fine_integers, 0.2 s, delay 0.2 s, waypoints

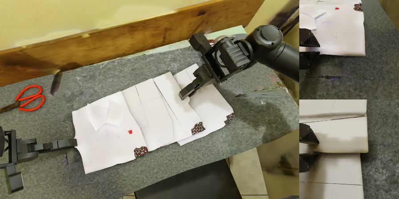R 387 -52 42, -7 42 -91, 16 -89 -42, 20. L 335 402 36, 0 -71 -71, 0 71 -71, 9. Camera 204 146 718, 29 -9 -95, -29 -96 0
38716,-5242,4223,-26982,-2332,433,2034,33458,40210,3571,22,28984,-12024,919

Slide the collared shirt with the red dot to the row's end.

38729,-5202,3808,-27004,-2459,407,0,33471,40231,3620,11,28977,-12033,0
